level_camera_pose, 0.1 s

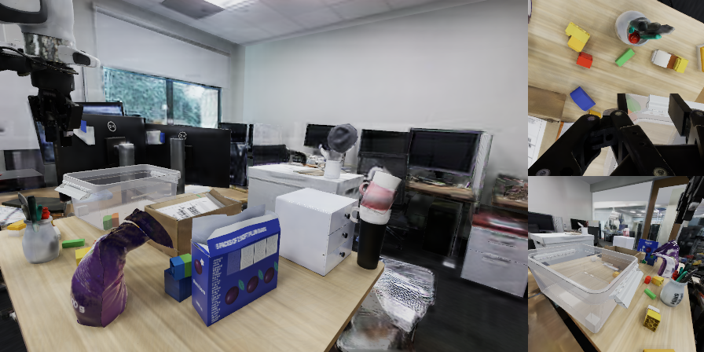R -478 69 603, -9 99 9, -94 -12 31, 44. Camera 359, 1 21 98, 100 -6 0
R381517401491599509406488531044

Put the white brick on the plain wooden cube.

R378521410485598511403483516044
